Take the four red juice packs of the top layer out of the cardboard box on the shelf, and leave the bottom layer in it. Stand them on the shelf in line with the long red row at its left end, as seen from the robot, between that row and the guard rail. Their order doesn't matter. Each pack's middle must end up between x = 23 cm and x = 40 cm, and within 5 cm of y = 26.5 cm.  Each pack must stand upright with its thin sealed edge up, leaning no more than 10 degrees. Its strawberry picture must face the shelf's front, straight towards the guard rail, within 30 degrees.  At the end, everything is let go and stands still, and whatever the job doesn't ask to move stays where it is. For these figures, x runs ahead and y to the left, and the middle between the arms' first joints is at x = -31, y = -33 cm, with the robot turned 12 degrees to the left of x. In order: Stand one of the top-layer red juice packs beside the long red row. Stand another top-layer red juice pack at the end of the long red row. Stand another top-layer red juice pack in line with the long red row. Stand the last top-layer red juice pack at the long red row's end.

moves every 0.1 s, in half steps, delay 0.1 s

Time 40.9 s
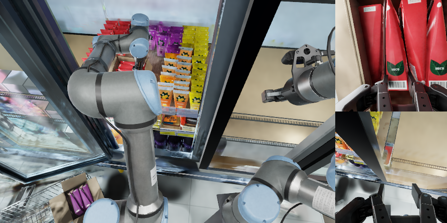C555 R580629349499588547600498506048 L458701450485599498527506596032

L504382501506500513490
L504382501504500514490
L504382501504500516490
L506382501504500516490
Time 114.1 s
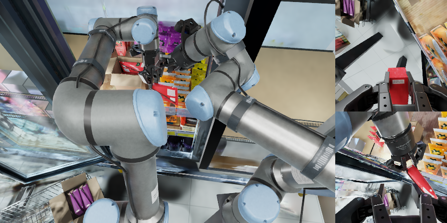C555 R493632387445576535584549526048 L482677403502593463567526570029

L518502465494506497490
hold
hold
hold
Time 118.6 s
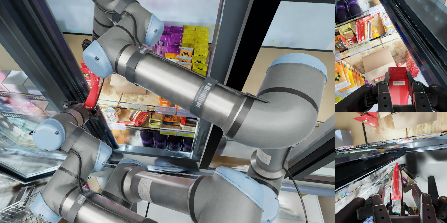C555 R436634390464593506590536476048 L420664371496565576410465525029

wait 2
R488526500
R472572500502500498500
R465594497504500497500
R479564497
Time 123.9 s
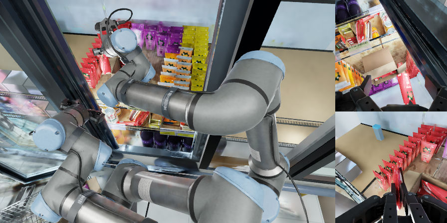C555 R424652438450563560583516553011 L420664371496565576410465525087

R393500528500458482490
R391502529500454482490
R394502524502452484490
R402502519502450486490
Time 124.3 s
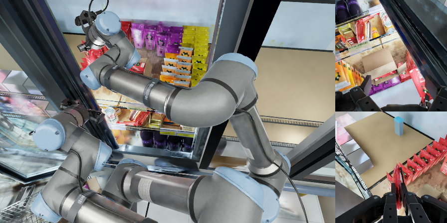C555 R403651444443570543566507575011 L420664371496565576410465525087

R411506514502450488490
R422508508503452492490
R436506502503456494490
R449506497503458496490
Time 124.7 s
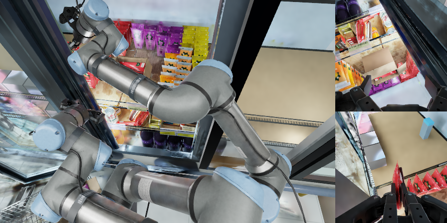C555 R389652445437573528543502590011 L420664371496565576410465525087

R459506495502464498490
R471508494502470500490
R479506495500478500490
R489504495502486500490
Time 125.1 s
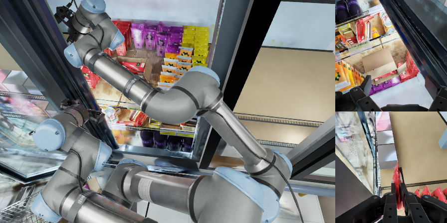C555 R382653444433573515523500597011 L420664371496565576410465525087

R496504499500494500490
hold
hold
hold
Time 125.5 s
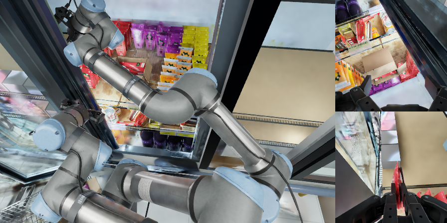C555 R381653444433573512518500598011 L420664371496565576410465525087

hold
R497526504
R491590511
R490670515500498500490
R498722512
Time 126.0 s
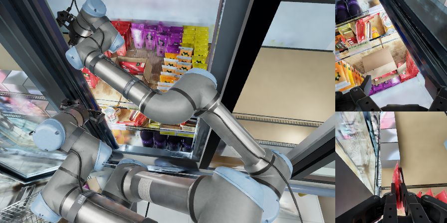C555 R380667446433573512518500598011 L420664371496565576410465525087

R508716503500496500490
R512658496
R507578495
R502522498
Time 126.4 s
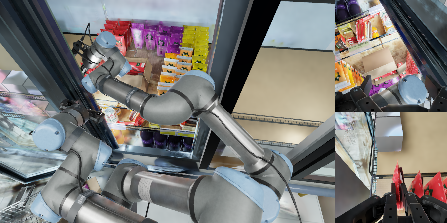C555 R381696446432573511517500599011 L420664371496565576410465525087

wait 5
R500502502
R500504502
R501504504
R501502504
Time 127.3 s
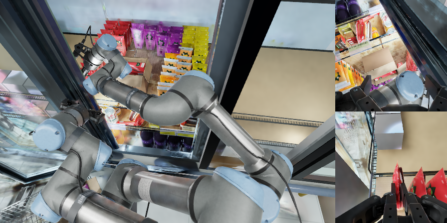C555 R381698446433573511516500599011 L420664371496565576410465525087

R501502506500498498490
R501502504
R503502504
R503504504
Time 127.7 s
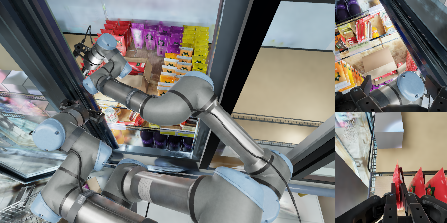C555 R381698446433574510516500599011 L420664371496565576410465525087

R503504504
R501502504
R500502502
hold
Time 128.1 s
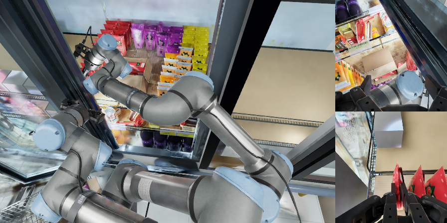C555 R382699447433574510516500599011 L420664371496565576410465525087

R500504502
R500506502
R500506500
R500504500
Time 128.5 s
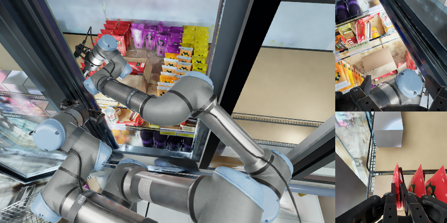C555 R382700447433574510516500599011 L420664371496565576410465525087

R500504500
R500504500
R500506500
R502508500
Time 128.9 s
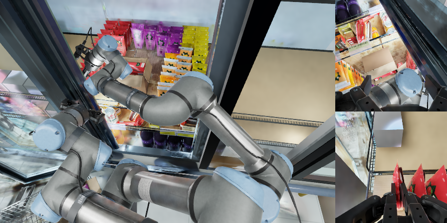C555 R382700447433574511516500599011 L420664371496565576410465525087

R502508500
R502510500
R500500500
hold
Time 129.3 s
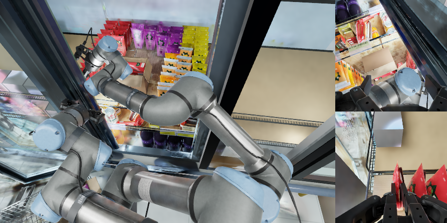C555 R382701447433573511516500599011 L420664371496565576410465525087

hold
hold
R500500500500500500516
R500500500500500500516
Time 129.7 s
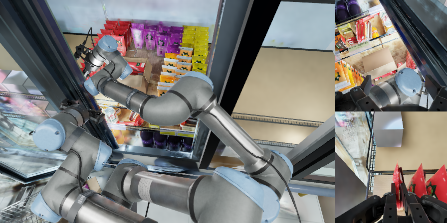C555 R382701447433574510516500599011 L420664371496565576410465525087

R500500500500500500516
R500500500500500500507
R508460499
R516420498
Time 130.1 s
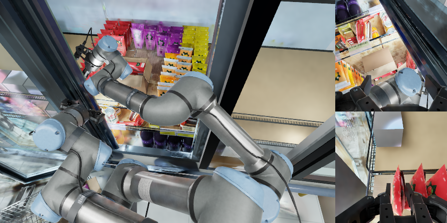C555 R382700447433574510516500599027 L420664371496565576410465525087

R521398491500504502522
R518408485500508502522
R518420482500510500521
R513418478502510500509
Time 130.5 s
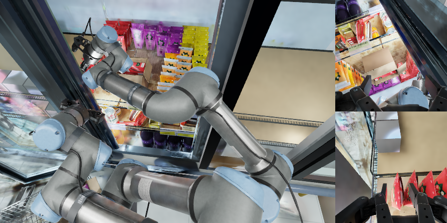C555 R385684445433573513519500598049 L420664371496565576410465525087

R510446487
R503474492
R500494498
R500494500
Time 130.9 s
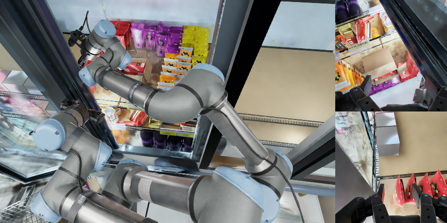C555 R387678443434574515522500598049 L420664371496565576410465525087

R500494500
R500494500
hold
hold
hold
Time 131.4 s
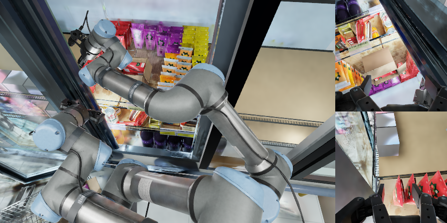C555 R386677443434573515522500598049 L420664371496565576410465525087

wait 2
R510496497500502498500
R535484493502510488500
R579466483505520477500
R621450472510528466500
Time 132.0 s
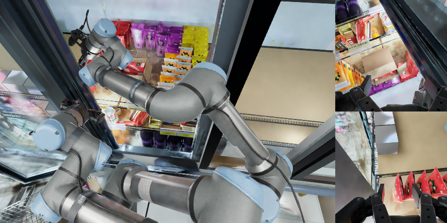C555 R390676442438576518525498597049 L420664371496565576410465525087

R656442461513532462500
R676440456517532459500
R676446456517528461500
R654456461514522468500
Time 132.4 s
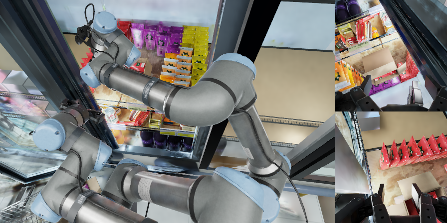C555 R422665435465586537542480588049 L420664371496565576410465525087

R603472472509514479500
R549488485505508491500
R512498496
hold
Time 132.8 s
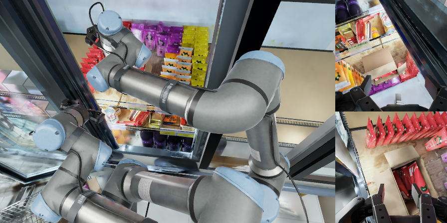C555 R435661431476587542546472584049 L420664371496565576410465525087

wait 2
R507496495498498500500
R532484480496496499500
R569466455492492499500
R608452429488488500500
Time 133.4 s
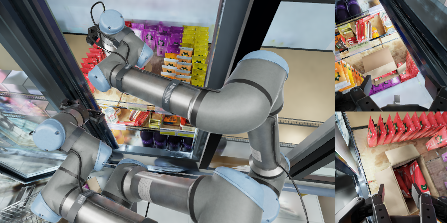C555 R438659429475588541544473586049 L420664371496565576410465525087

R636444403486484502500
R658448380484480504500
R673454358483480506500
R679468343481478507500
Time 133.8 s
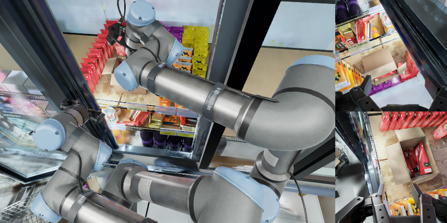C555 R467649408469591528534483592049 L420664371496565576410465525087

R678484333481480507500
R667502332483478508500
R650516339485482510500
R628524354487482510500
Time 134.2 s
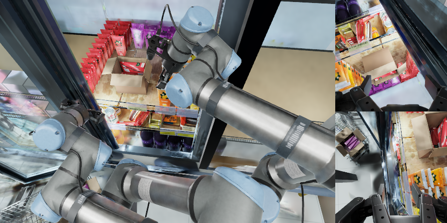C555 R497648378462591514522495597049 L420664371496565576410465525087

R602530375489486508500
R576528405491488507500
R547520441495494505500
R521510475
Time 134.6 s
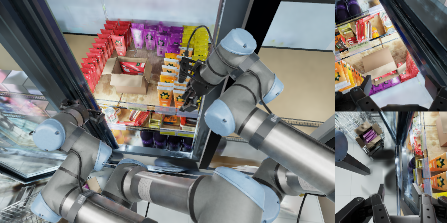C555 R511652360457590506515501599049 L420664371496565576410465525087

R505504493
hold
hold
hold
L500498500500500500460
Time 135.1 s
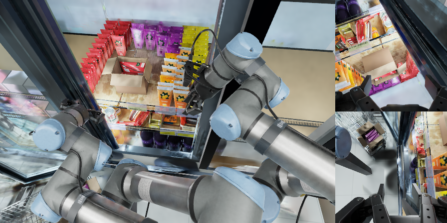C555 R513653358457590505515501599049 L420664371496565576410465525087

L500498500500500500460
L500498500500500500460
L500498500500500500470
L500498500500500500485
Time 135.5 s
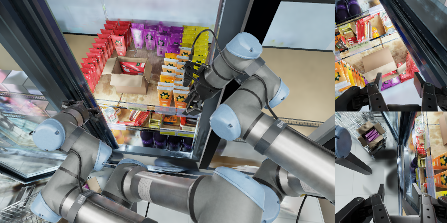C555 R513653358457590505515501599049 L420664371496565576410465525046

L500500500500500500495
hold
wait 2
L502500502498504500500
L507498505490512501500
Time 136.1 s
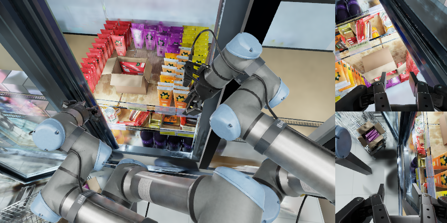C555 R513653358457590505515501599049 L420664371496565576410465525041

L513496510478524505500
L520494517467536508500
L528498527459548513500
L531502536454558518500
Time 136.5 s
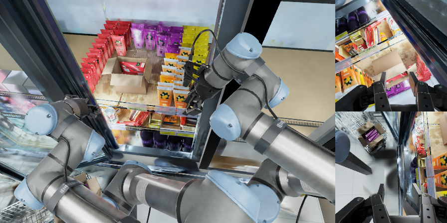C555 R513653358457590505515501599049 L423663374506577563419467548041

L537512548449568523500
L542518557447576527500
L551526566445582529500
L558530571450584531500
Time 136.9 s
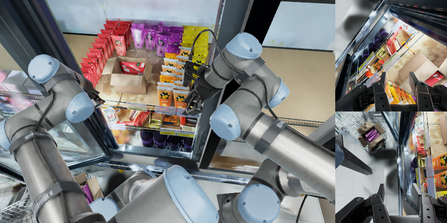C555 R513653358457590505515501599049 L430665382514593534449477583041

L562534574452582531500
L564536570460576530500
L563534562465564525500
L553528549474550520500
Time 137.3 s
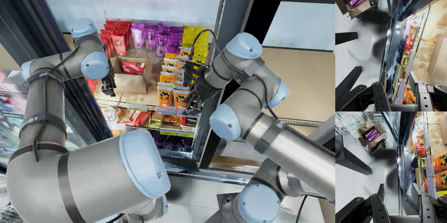C555 R513653358457590505515501599049 L442672396502600498504502600041

L536518531483532512500
L516508514495514505500
L504502503
hold
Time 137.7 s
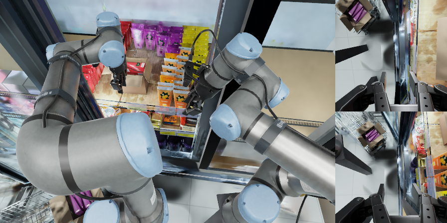C555 R513653358457590505515501599049 L447674400496600492517509598041

hold
hold
L500502528502500502500
L506508602511496507500
L520520697524494511500
